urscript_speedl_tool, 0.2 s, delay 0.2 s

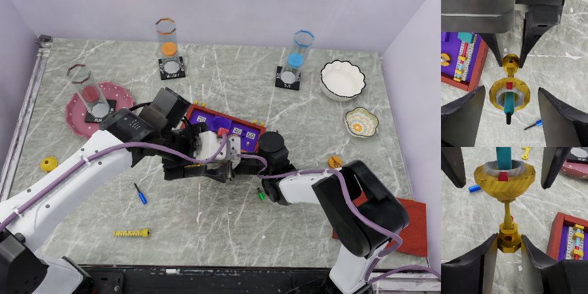R -13 769 277, -99 11 3, 2 -9 100, 26. L -37 700 268, 55 83 8, 0 10 -100, 62. Camera 851, 4 92 40, 100 -5 0

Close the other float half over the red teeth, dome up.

speedl(in_tool([-0.002, -0.001, 0.000, 0.01, -0.04, 0.05]), a=5) # right
rq_move(223) # right
speedl(in_tool([-0.175, -0.027, -0.119, 0.39, -0.11, -0.84]), a=5) # left
rq_move(76) # left
